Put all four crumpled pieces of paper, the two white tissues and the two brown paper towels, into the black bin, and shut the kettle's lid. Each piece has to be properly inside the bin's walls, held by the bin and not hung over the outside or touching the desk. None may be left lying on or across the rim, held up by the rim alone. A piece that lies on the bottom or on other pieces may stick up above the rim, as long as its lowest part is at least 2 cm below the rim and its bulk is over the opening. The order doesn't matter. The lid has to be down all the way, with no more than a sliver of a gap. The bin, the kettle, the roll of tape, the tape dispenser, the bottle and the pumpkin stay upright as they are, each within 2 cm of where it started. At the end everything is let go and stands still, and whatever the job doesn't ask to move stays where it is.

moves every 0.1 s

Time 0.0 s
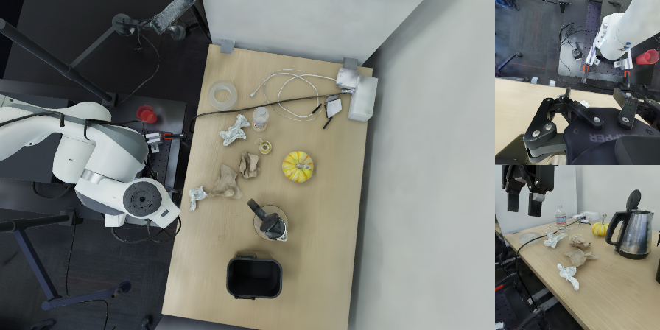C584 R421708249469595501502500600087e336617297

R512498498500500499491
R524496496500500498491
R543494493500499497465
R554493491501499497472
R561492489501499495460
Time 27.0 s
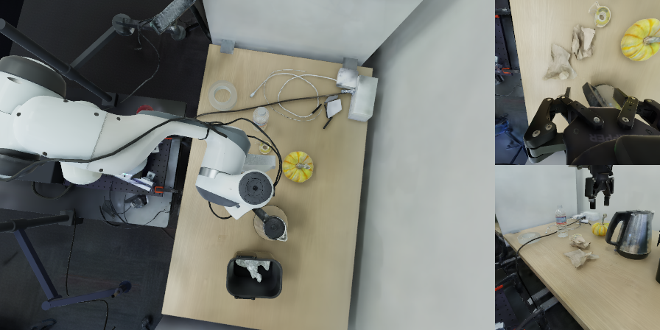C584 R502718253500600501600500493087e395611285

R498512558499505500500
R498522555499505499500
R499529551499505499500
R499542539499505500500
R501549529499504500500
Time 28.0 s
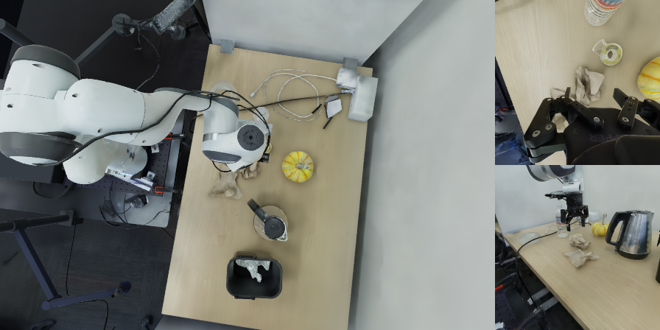C584 R501746285500600500598500481087e404613292

hold
hold
hold
R500512500
R499524499
R500537499
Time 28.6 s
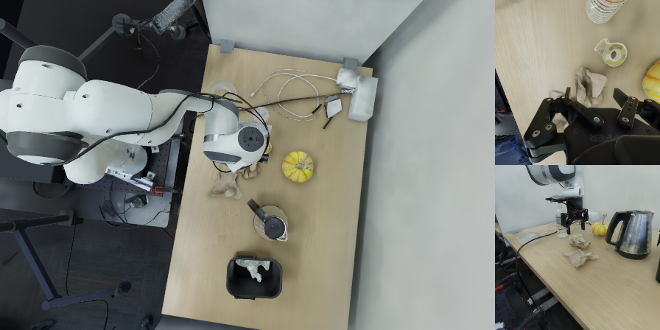C584 R501752285500600500598500481087e407615292

R502539500
R502530501
R502522500
R502509500500500500460
R502503500500500500460
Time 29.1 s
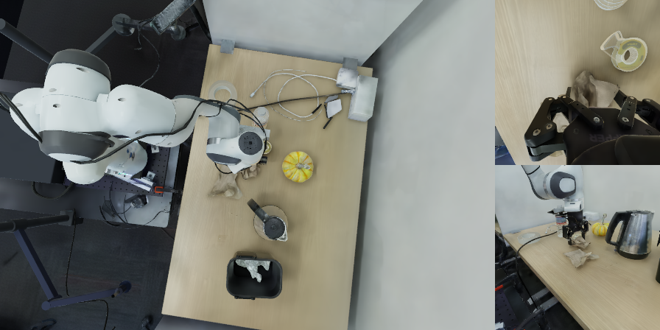C584 R501764285500600500598500481079e416619293

R501500500500500500460
R500501500500500500460
R499502500500500500460
R499502500500500500460
R500502500500500500460
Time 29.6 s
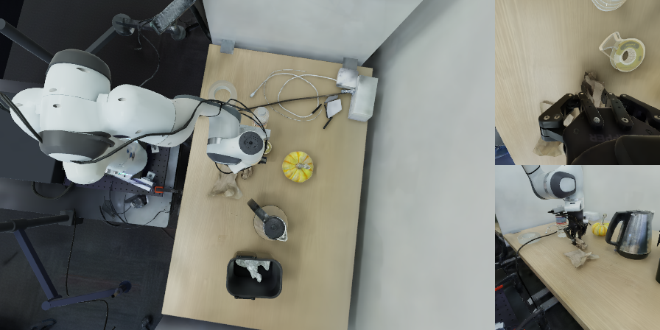C584 R501764285500600500598500481033e416619293

R499502500500500500467
R499502500500500500467
R499501500500500500467
hold
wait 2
R500487498
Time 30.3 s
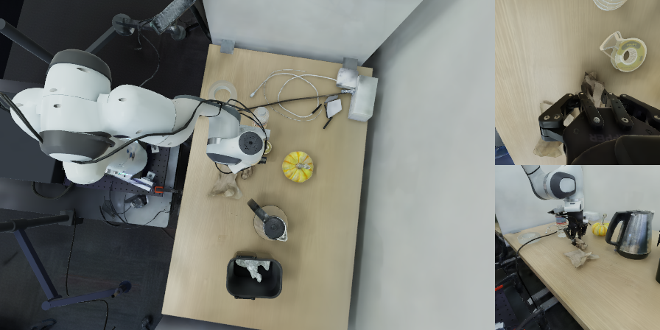C584 R501764285500600500598500481033e414619293

R500474496
R499451492500497500490
R498439490501494500490
R498434493501492500490
R499434496501491500490
